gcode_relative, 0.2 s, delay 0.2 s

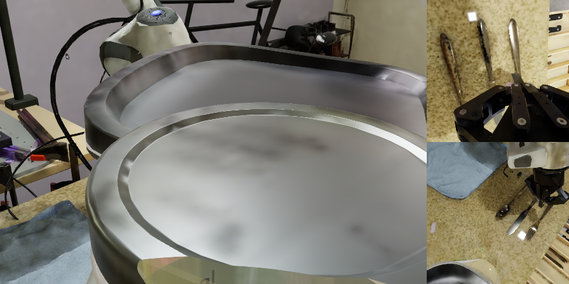R 488 310 67, 3 29 -96, 16 94 29, 0. Camera 1087 -305 530, -62 66 -42, 73 68 0

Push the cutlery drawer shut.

G91 G1 X-21.7 Y62.7 Z-8.9 A3.6 B1.4 C-8.4 S0.0
